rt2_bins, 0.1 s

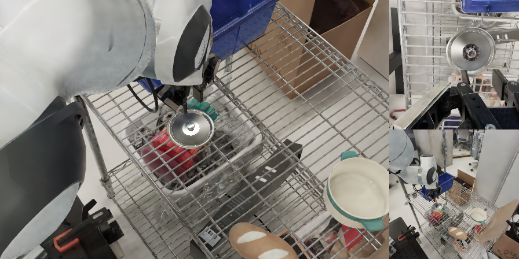R 596 241 110, 5 1 -100, 99 15 5, 36. Camera 301 -232 892, 29 45 -85, 84 -54 0

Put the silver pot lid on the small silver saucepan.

0 128 128 126 128 129 128 152
